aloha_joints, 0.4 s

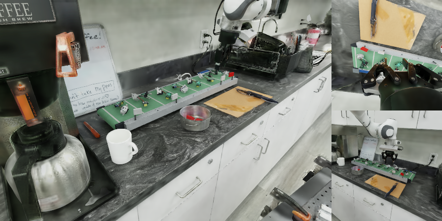R joints -23 24 20 -99 -5 128 -28, 682 -59 152, 12 4 -99, -40 92 -1, 59. Camera 46 625 425, 75 -45 -49, -52 -86 -1
[-0.407, 0.415, 0.346, -1.723, -0.082, 2.236, -0.484, 0.67]

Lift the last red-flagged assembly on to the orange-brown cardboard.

[-0.527, 0.690, 0.349, -1.387, -0.003, 2.261, -0.769, 0.66]
